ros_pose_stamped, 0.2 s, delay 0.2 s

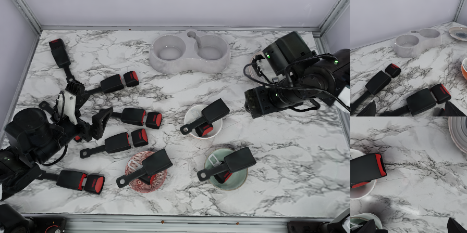R 312 -222 173, 31 11 -94, 30 -95 -1, 79. L 303 209 175, 81 -49 -31, -51 -86 1, 80. Camera 1 -6 720, 44 2 -90, 1 -100 -1
right_pose: {position: {x: 0.3115, y: -0.2219, z: 0.1731}, orientation: {x: -0.974, y: -0.150, z: -0.166, w: 0.032}}
right_gripper: {position: 0.0789}
left_pose: {position: {x: 0.3034, y: 0.2094, z: 0.1751}, orientation: {x: 0.780, y: -0.214, z: 0.566, w: 0.159}}
left_gripper: {position: 0.0797}

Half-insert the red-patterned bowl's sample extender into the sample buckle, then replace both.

finished: true
